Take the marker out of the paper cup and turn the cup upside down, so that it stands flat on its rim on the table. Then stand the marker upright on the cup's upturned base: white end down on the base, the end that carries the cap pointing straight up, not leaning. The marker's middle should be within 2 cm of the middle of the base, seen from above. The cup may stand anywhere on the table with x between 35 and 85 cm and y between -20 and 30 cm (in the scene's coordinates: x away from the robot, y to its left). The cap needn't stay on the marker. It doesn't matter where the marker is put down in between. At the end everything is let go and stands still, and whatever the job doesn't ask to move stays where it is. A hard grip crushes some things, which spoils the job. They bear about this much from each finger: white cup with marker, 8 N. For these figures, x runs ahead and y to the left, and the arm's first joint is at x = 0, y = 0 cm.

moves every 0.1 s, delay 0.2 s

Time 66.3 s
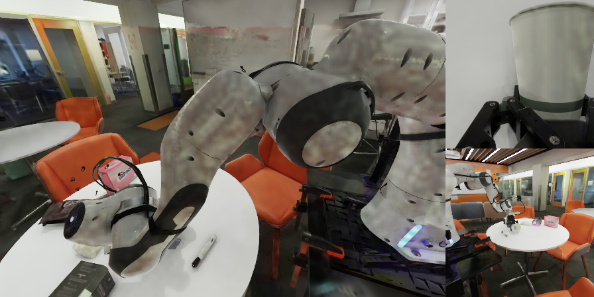C529 R450646356531582548585499447068e528522323

R508499509505501499500
R507499509504501499500
R507499509505501499500
R508500509505501498500
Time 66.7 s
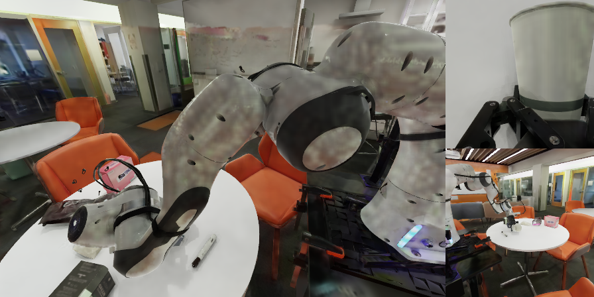C529 R452646359533580551585499447068e528523322

R507500509505501498500
R505500506503501499500
R502500504
R501500502
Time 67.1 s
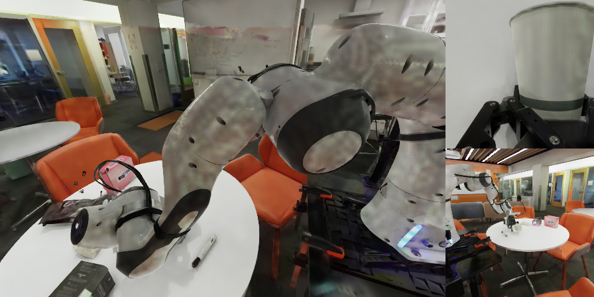C529 R454646361535577553585498447068e528523322

R501500502
R501500502
R501500502
hold
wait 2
